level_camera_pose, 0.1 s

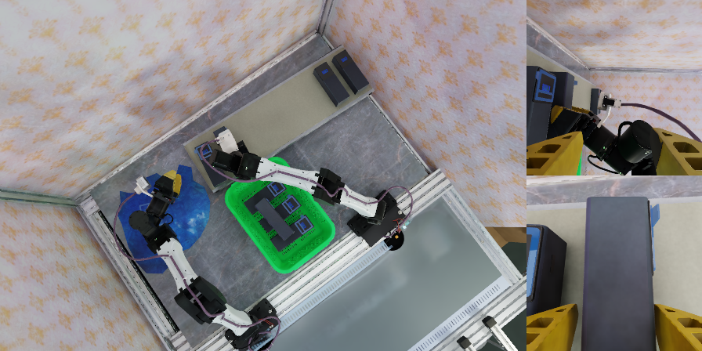R -118 1333 264, -27 83 49, 87 -1 49, 55. L -284 1200 155, 43 4 90, 0 -100 5, 51. Camera 1424, 0 99 13, 100 0 0
R471833316473583549587499549055 L429800289543504590500400505051

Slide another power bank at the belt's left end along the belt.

R471833316473583549587499549054 L429800289543504590501400505052
